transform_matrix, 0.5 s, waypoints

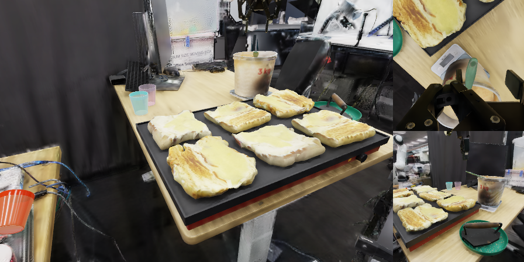R 703 -187 309, 8 -10 -99, 81 59 1, 62. Camera 205 528 382, 66 -57 -48, -66 -75 -2
matrix: -0.584 0.808 0.081 0.703 0.802 0.589 -0.095 -0.187 -0.125 0.009 -0.992 0.309; gripper: 0.062

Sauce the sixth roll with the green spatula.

matrix: -0.570 0.818 0.080 0.694 0.810 0.575 -0.114 -0.187 -0.140 0.000 -0.990 0.308
